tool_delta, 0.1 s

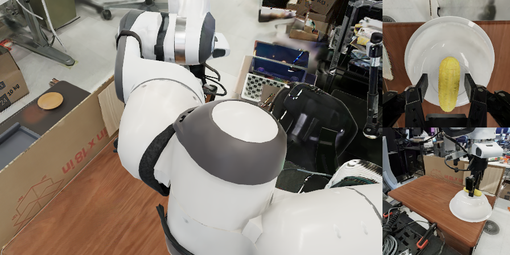R -3 705 726, 0 100 1, 84 0 -54, 59. Camera 790, 0 73 68, 100 0 0

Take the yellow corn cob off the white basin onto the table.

R500500500500500500459
